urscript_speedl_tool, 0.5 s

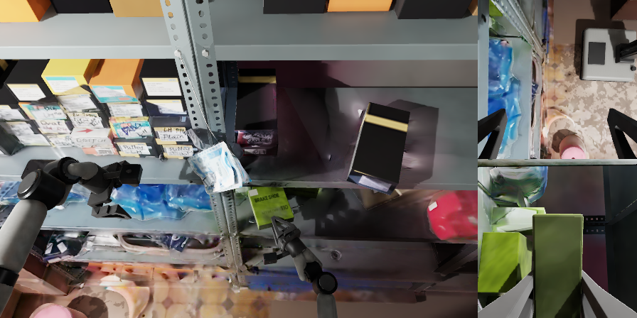R 80 1039 476, -57 1 82, 0 -100 1, 36. L -299 735 403, 44 90 -1, -2 0 -100, 89. Base. Camera 816, -3 82 58, 100 4 0

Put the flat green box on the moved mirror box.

speedl(in_tool([0.029, 0.044, -0.098, 0.00, 0.24, -0.01]), a=5) # right
rq_move(255) # right
speedl(in_tool([0.000, 0.000, 0.000, 0.00, 0.00, 0.00]), a=5) # left
rq_move(3) # left
set_base([0.000, 0.000, 0.000])
